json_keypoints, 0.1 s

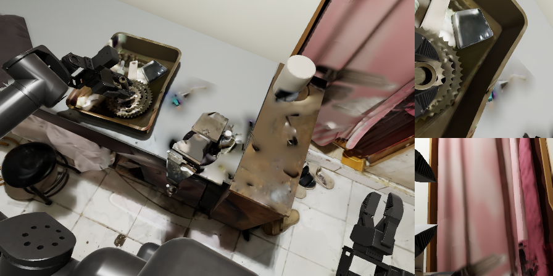R 450 -389 220, 98 -2 22, 22 8 -97, 56. L 523 440 73, 48 -39 -78, -73 -67 -12, 34. Camera 133 39 826, 40 9 -91, 39 -92 9
{"right": {"points": [333.0, -387.4, 194.0, 441.6, -392.5, 257.5, 458.5, -386.4, 183.2]}, "left": {"points": [465.6, 487.2, 166.6, 503.6, 422.1, 69.4, 543.3, 458.3, 75.7]}}

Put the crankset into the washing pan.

{"right": {"points": [333.1, -387.5, 193.7, 441.5, -392.7, 258.0, 458.7, -386.4, 182.3]}, "left": {"points": [463.8, 488.8, 160.2, 493.4, 416.7, 61.5, 548.6, 467.0, 69.9]}}
